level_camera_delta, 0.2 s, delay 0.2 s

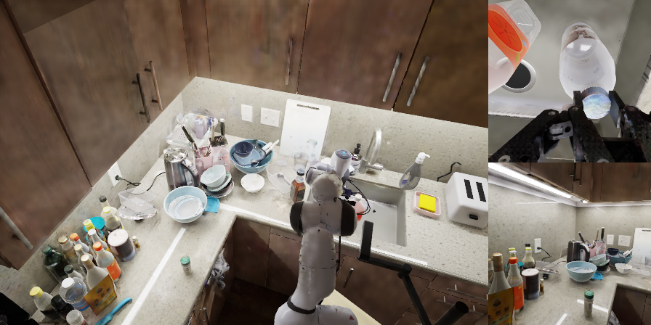R 444 1260 1117, 4 98 18, -97 -1 23, 32. Camera 1356, 0 68 73, 100 0 0

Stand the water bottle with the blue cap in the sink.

R501500499499500500527
